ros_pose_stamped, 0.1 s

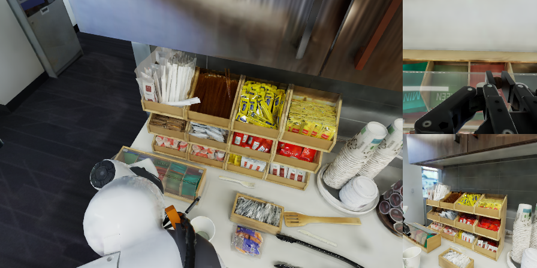R 486 351 98, 40 1 -92, -5 100 -1, 16. Camera 128 22 947, 60 22 -77, 35 -94 1
pose: {position: {x: 0.4863, y: 0.3512, z: 0.0980}, orientation: {x: -0.025, y: 0.978, z: -0.002, w: 0.206}}
gripper: {position: 0.0158}

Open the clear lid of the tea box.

pose: {position: {x: 0.4952, y: 0.3492, z: 0.1467}, orientation: {x: -0.023, y: 0.966, z: 0.007, w: 0.258}}
gripper: {position: 0.0002}
